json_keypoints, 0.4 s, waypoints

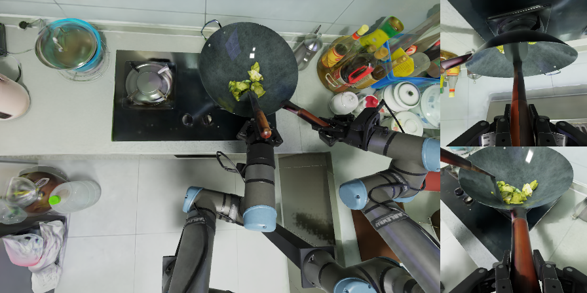R 596 -211 219, 48 46 -74, 69 -73 -1, 37. L 592 40 302, 93 -14 -35, 18 98 8, 29. Camera 421 221 848, 14 -10 -98, -2 -99 10
{"right": {"points": [537.9, -266.5, 308.3, 576.2, -190.1, 219.4, 615.5, -231.5, 219.1]}, "left": {"points": [480.8, 56.3, 344.8, 596.2, 63.9, 304.4, 587.6, 16.1, 300.3]}}

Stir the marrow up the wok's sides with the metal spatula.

{"right": {"points": [537.8, -266.5, 308.2, 588.9, -203.5, 219.2, 602.8, -218.1, 219.1]}, "left": {"points": [523.5, 55.3, 315.5, 637.8, 48.1, 278.3, 634.3, 28.5, 276.7]}}
